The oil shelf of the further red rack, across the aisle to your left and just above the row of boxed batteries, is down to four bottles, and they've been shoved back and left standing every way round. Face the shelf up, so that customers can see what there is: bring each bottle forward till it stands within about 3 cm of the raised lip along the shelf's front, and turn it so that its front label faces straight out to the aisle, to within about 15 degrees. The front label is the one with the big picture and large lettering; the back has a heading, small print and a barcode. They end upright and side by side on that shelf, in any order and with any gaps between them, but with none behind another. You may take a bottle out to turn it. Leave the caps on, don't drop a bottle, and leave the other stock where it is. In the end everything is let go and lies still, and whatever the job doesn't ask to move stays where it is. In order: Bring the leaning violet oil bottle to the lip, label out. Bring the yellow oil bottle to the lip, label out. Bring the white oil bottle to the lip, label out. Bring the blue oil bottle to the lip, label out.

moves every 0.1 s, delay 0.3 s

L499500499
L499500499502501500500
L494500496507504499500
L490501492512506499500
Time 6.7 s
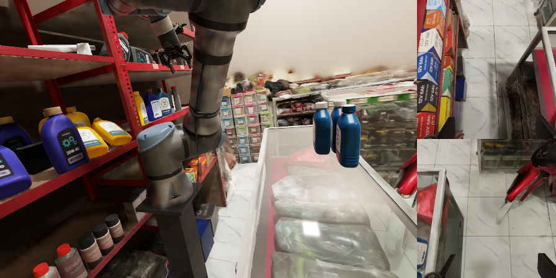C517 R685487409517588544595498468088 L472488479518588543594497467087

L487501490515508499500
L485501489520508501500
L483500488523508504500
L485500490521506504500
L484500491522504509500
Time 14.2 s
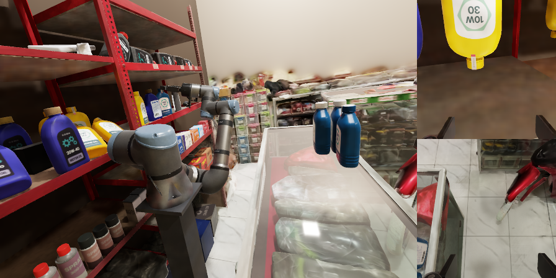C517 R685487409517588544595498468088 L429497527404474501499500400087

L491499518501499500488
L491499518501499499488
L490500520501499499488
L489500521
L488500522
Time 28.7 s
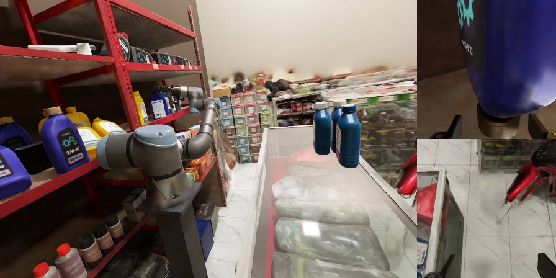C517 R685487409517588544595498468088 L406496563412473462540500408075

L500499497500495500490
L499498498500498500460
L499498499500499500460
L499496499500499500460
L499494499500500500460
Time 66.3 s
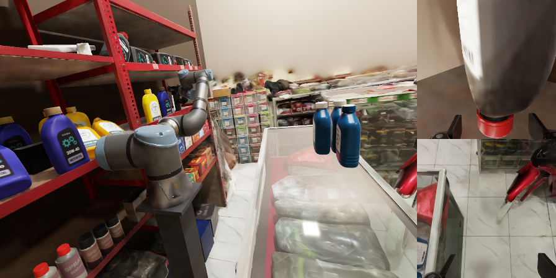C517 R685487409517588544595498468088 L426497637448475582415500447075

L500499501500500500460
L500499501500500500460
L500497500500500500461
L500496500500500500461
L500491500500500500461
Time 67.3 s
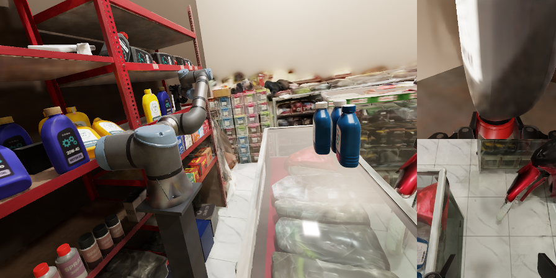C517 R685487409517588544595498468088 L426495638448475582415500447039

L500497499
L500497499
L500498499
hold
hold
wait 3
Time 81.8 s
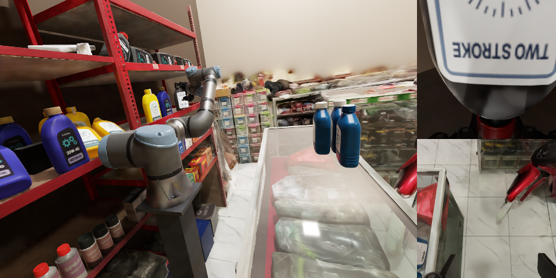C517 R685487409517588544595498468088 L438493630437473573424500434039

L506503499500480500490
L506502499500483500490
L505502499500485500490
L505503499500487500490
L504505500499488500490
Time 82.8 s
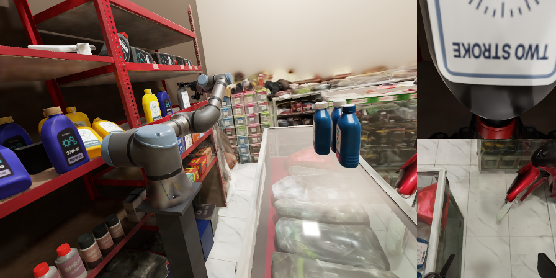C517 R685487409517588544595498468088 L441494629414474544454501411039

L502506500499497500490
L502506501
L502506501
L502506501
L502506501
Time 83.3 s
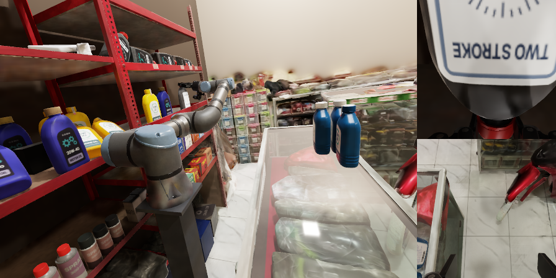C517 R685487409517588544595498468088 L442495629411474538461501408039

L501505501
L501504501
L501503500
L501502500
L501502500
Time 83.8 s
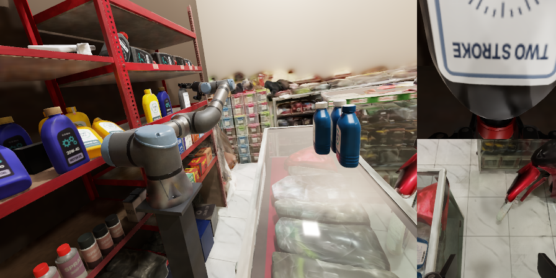C517 R685487409517588544595498468088 L442496629411474538461500408039

L501502500
L501502501
L501502501
L501502501
L501502501
L500502501
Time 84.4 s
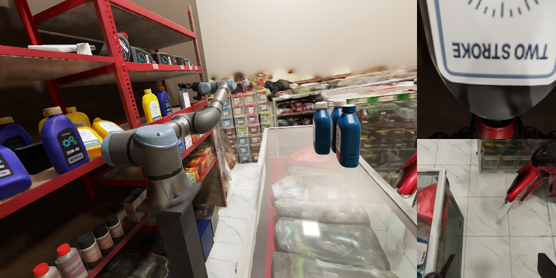C517 R685487409517588544595498468088 L442496629411474538461500408039

hold
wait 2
L500502500500500500536
L500502500500500500536
L500502500500500500536
L501502500500500499536
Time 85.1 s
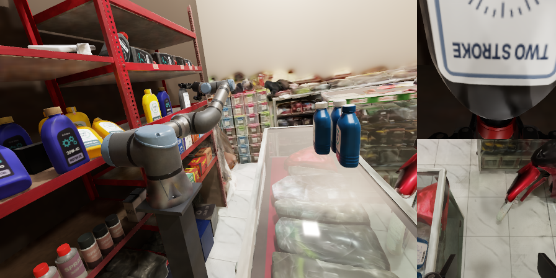C517 R685487409517588544595498468088 L442496629411474538461500408039

L515490493500500499532
L529476486500500499517
L534470480
L536469477
L525472475
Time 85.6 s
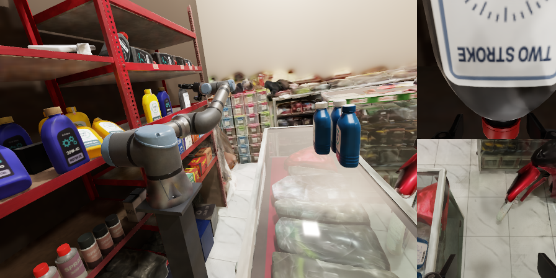C517 R685487409517588544595498468088 L444496629411474538461500408075

L514476474
L502483475
L494490477
L488496478
L489499483
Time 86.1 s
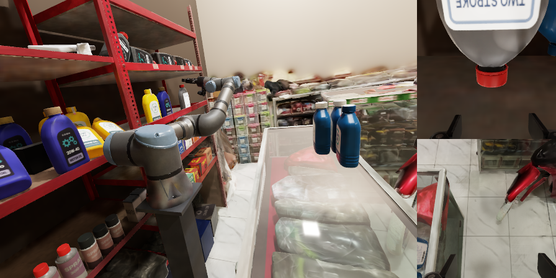C517 R685487409517588544595498468088 L452487622411474538461500408075

L487502484
L486503484
L484504483
L483505482
L482506482
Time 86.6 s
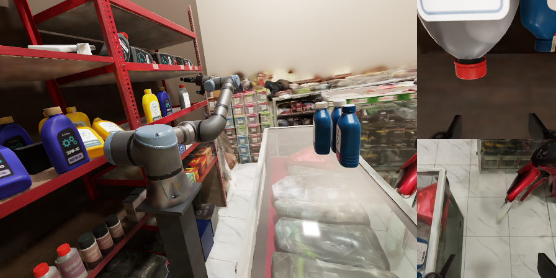C517 R685487409517588544595498468088 L450487617411474538461500408075

L482506482
L482506482
L482506482
L485504485
L485504485
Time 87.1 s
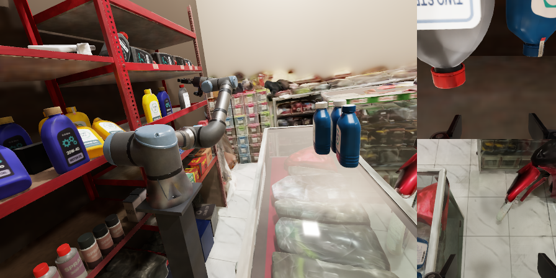C517 R685487409517588544595498468088 L445489611411474538461500408075

L484505485
L483505485
L482506484
L482506483
L481506483
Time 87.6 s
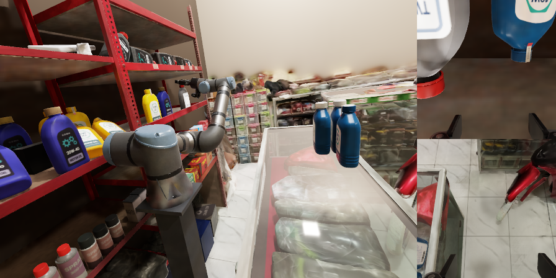C517 R685487409517588544595498468088 L441490606411474538461500408075

L481506483
L481505483
L485504486
L484504489
L483504492
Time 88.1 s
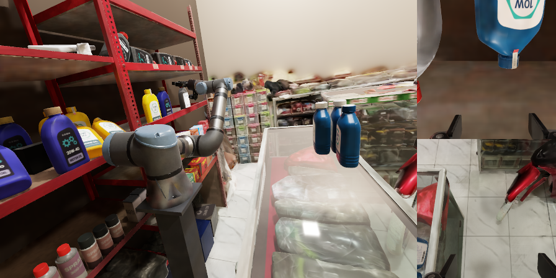C517 R685487409517588544595498468088 L436492602411474538461500408075

L482504494
L482504495
L485503497
L486503499
L487502500
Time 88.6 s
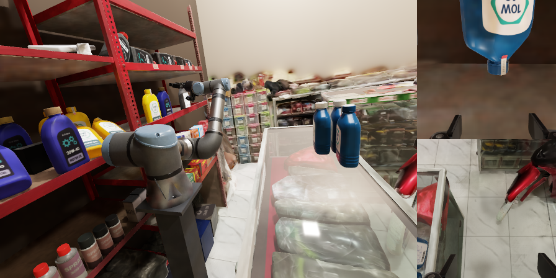C517 R685487409517588544595498468088 L431494599411475538461500408075

L488502502
L488501502
L489501502
L490500502
L490499502
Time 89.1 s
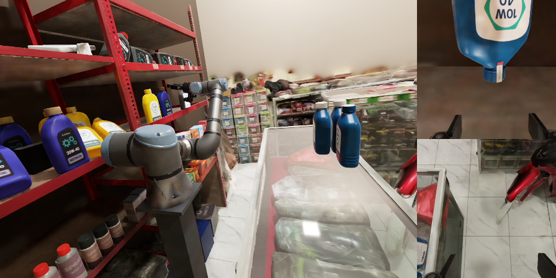C517 R685487409517588544595498468088 L427495599411475538461500408075

L491499502
L492498502
L492498502
L493498501
L494498501
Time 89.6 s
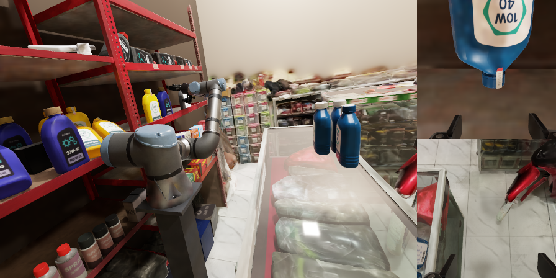C517 R685487409517588544595498468088 L425496600411475538461499408075

L494498501
L494498501
L494498501
L495497501
L495497500
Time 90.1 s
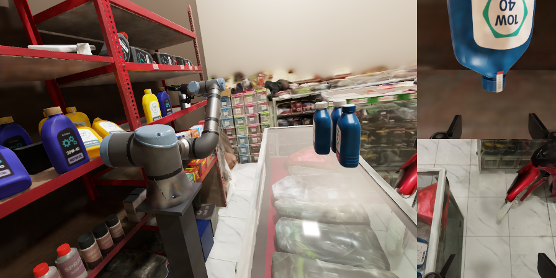C517 R685487409517588544595498468088 L423497600411475538461499408075

L495497500
L495498500
L495498501
L494498501
L495497501
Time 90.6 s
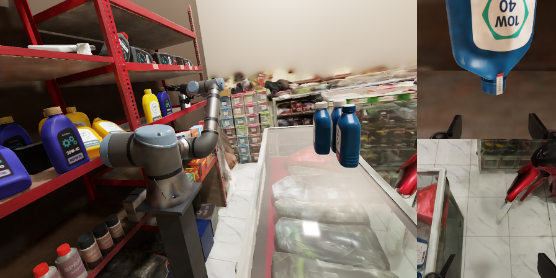C517 R685487409517588544595498468088 L422497601411475538461499408075

L496497500
L497497500
L498497499
L498497499
L498497499
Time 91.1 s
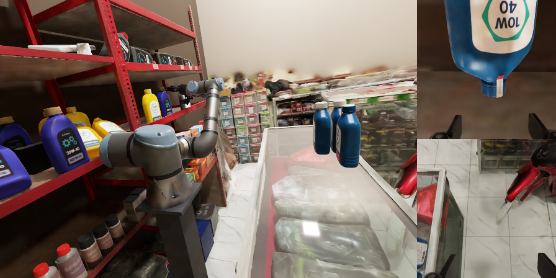C517 R685487409517588544595498468088 L421497601411475538461499408075

L499497499
L499498500
hold
hold
hold
hold
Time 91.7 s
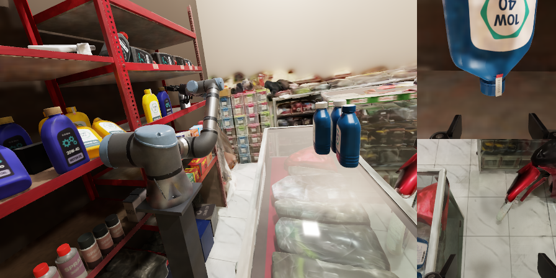C517 R685487409517588544595498468088 L421496601411474538461500408075

hold
L499500501
L497500501
L492500504
L487500506
L482500508
L480500509
L478500509500501500500
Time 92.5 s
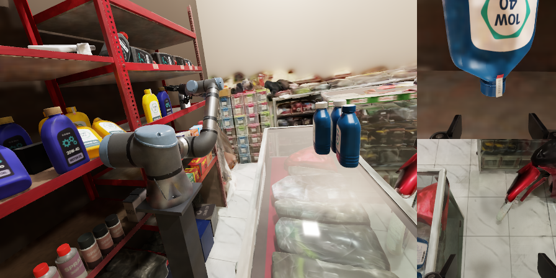C517 R685487409517588544595498468088 L420496601411474538461500408075

L478500509
L479499509
L481499508
L482499508
L486500506
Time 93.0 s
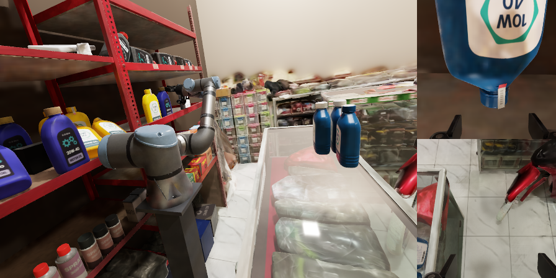C517 R685487409517588544595498468088 L414496604411474538460500408075

L487500506
L488500505
L489500505
L489500505
L490500504
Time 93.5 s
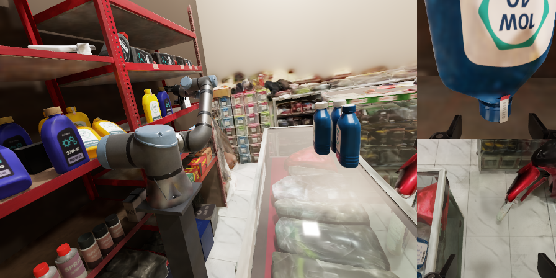C517 R685487409517588544595498468088 L409496606411475539460500408075

L491500504
L492499503
L493499503
L494499502
L496500502500500500460
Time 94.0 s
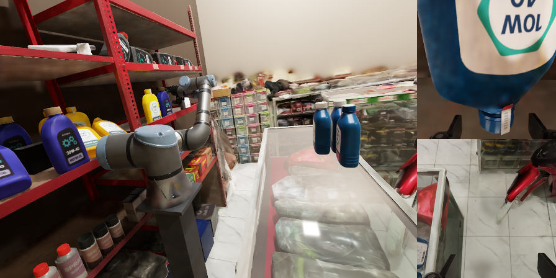C517 R685487409517588544595498468088 L406496608411475539460500408075

L497500501500500500460
L498500501501500500460
hold
L498500500500500500460
L499500500500500500460
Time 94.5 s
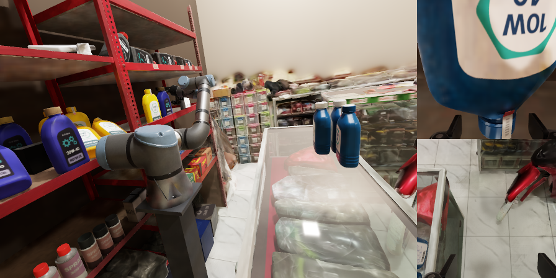C517 R685487409517588544595498468088 L404496608411475539460500408063

L499498500500500500461
L499496500500500500461
L500492500500500500461
L500488500
L500488500
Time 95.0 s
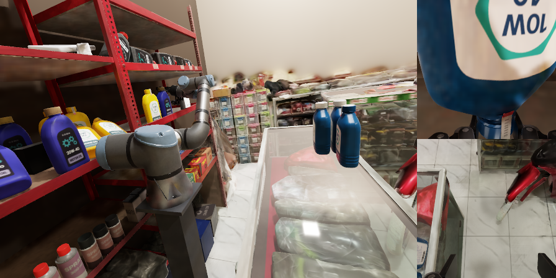C517 R685487409517588544595498468088 L404496608411474539460500408038

L500490499
L500493499
L500496499
L500497499
L500498500
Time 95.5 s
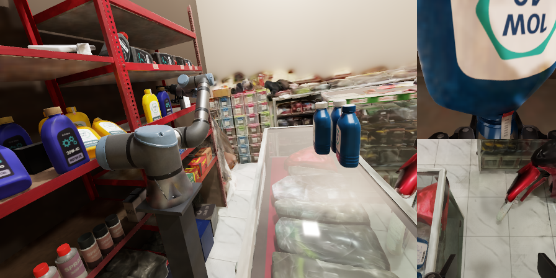C517 R685487409517588544595498468088 L404494609411474539460500408038

L500498500
hold
hold
hold
hold
hold
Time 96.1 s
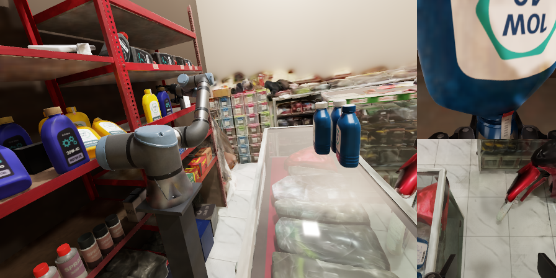C517 R685487409517588544595498468088 L404493608411474539460500408038

L505500497
L510500493
L514500490
L518503489
L520503488499499500490
L521503487
L521503486500498500490
L521503486
L521503486500498500490
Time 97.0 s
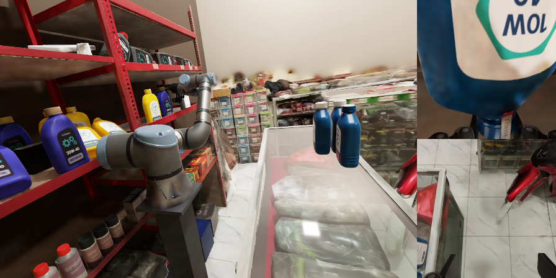C517 R685487409517588544595498468088 L408492605411474538460500408038

L521503486
L521503486499498500490
L518503489
L517503488499494500490
L517503487500489500490
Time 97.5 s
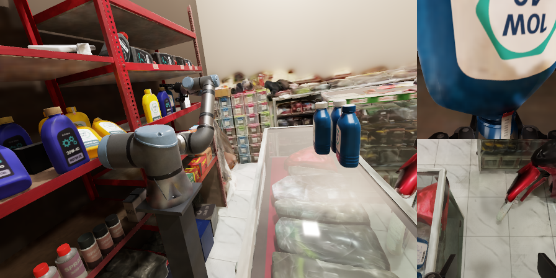C517 R685487409517588544595498468088 L414492601411474536462501407038

L518503486500485500490
L516504487500485500490
L516506486499484499490
L515506486499485500490
L515507487499485499490
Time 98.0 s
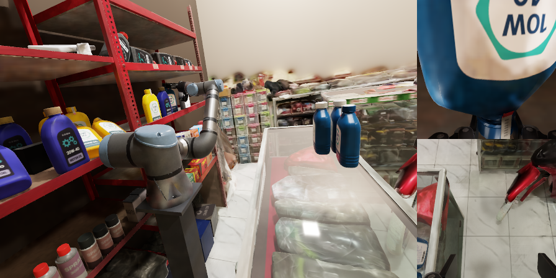C517 R685487409517588544595498468088 L420492598408473528471501404038

L514507488499486500490
L513505489499487499490
L510503490500490500490
L509503492500491500490
L509503493500492500490
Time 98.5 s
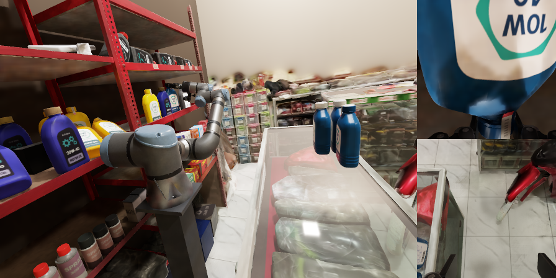C517 R685487409517588544595498468088 L424493594405474514486500401038

L508503494500492500490
L508503494500492500490
L508503494500493500490
L507503495500494500490
L507503495499494500490
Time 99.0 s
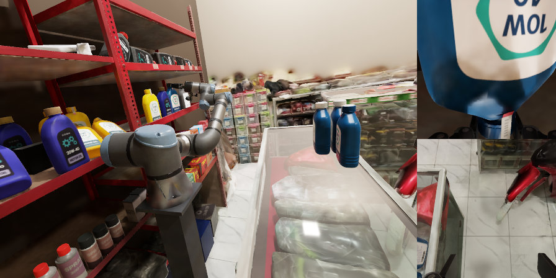C517 R685487409517588544595498468088 L426494592404474505495501400038

L506502496499495500490
L506502497499495500490
L505502497500496500490
L505501498500496500490
L504501498500497500490
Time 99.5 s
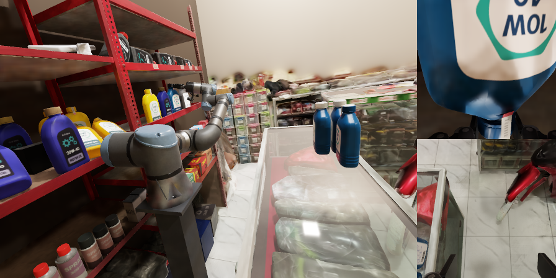C517 R685487409517588544595498468088 L428494590404474499501500400038

L504501498500497500490
L504501498
L503502499
L503503499
L502504500
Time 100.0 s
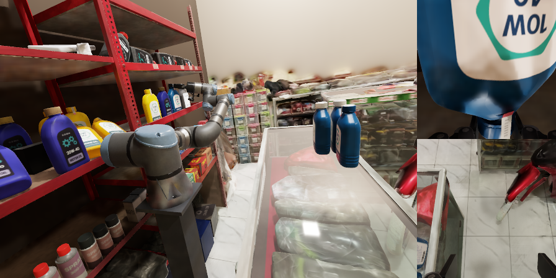C517 R685487409517588544595498468088 L429495589404474495505501400038

L502504500
L501504501
L501504501
L501505501
L501505501
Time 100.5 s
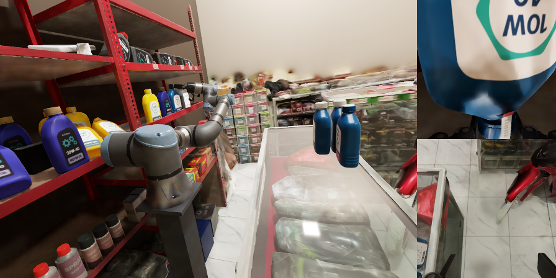C517 R685487409517588544595498468088 L429495589404474494506501400038

L501505501
L501504501
L501503501
L501503501
L501502501
hold
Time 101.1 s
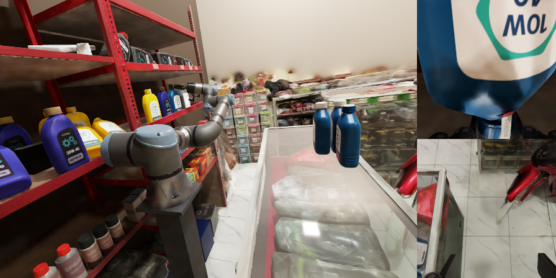C517 R685487409517588544595498468088 L429496589404474494506501400038

hold
hold
hold
L500500501500499500537
L500500501500499500537
L501500501500499500537
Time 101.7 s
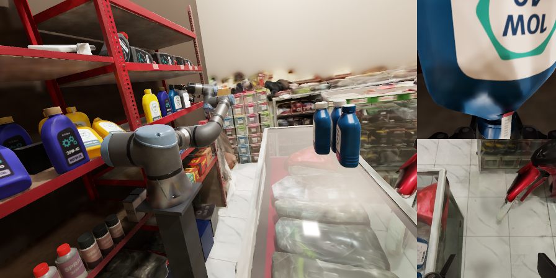C517 R685487409517588544595498468088 L430496589404474494506501400038

L500500500500500500537
L520486500500506500540
L540470500500512500530
L552464500500516500516
L559463500500518500512
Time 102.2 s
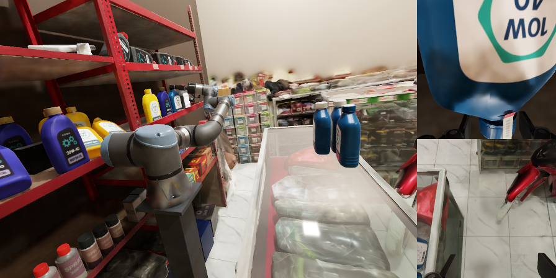C517 R685487409517588544595498468088 L430496589404474494507500400071

L545472499500514500507
L531482499500509500500
L517491499500505500500
L509496500
L504499500
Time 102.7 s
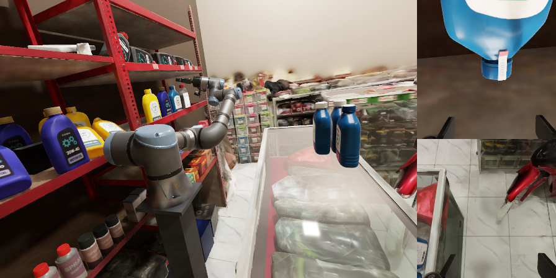C517 R685487409517588544595498468088 L445486590404474508491500400087

L502500500
hold
hold
hold
hold
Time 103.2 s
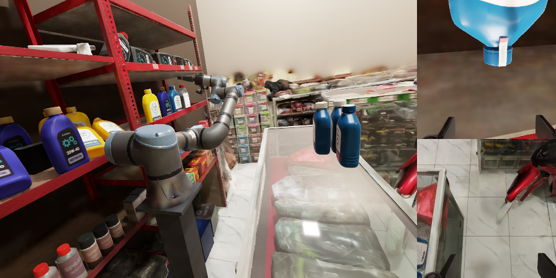C517 R685487409517588544595498468088 L447485590404474510489500401087

hold
hold
hold
hold
hold
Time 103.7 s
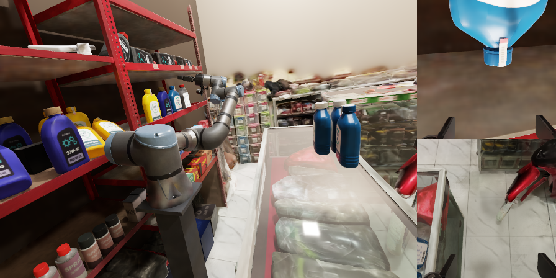C517 R685487409517588544595498468088 L447485590404474510489500401087

hold
hold
hold
hold
hold
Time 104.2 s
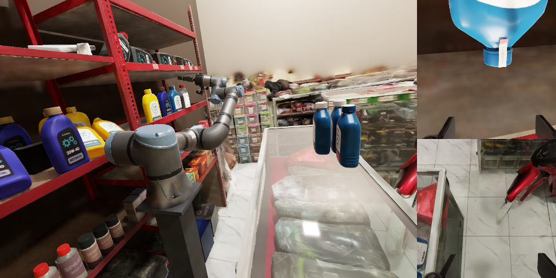C517 R685487409517588544595498468088 L447485590404474510489500401087

hold
hold
hold
hold
hold
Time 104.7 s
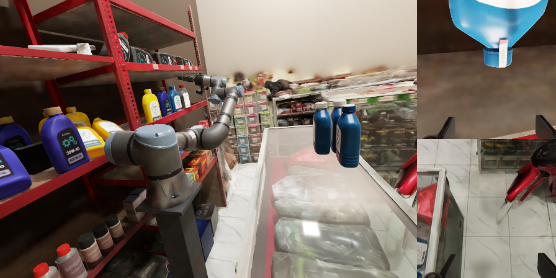C517 R685487409517588544595498468088 L447485590404474510489500401087

done
